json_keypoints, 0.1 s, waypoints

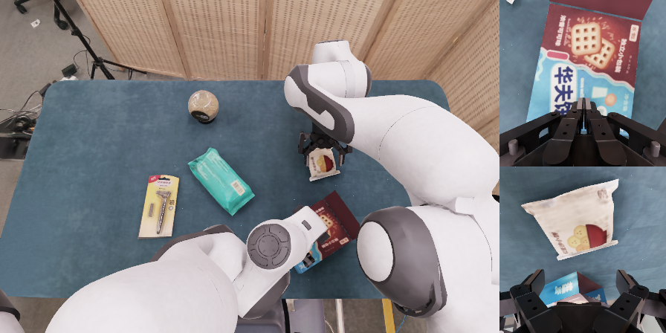R 571 -185 68, -60 -15 -79, 5 -99 15, 85. L 337 -117 70, 14 -28 -95, -72 -69 10, 1. Camera 247 2 837, 36 3 -93, 10 -99 0
{"right": {"points": [642.8, -167.2, 162.3, 568.6, -132.8, 60.0, 573.6, -236.5, 75.3]}, "left": {"points": [320.7, -83.6, 183.8, 329.5, -124.8, 70.9, 344.8, -110.2, 68.7]}}

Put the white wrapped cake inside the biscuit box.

{"right": {"points": [663.9, -173.4, 152.5, 582.9, -141.9, 54.5, 599.2, -245.1, 64.1]}, "left": {"points": [320.4, -81.2, 182.0, 329.4, -121.8, 69.0, 343.8, -108.1, 67.0]}}
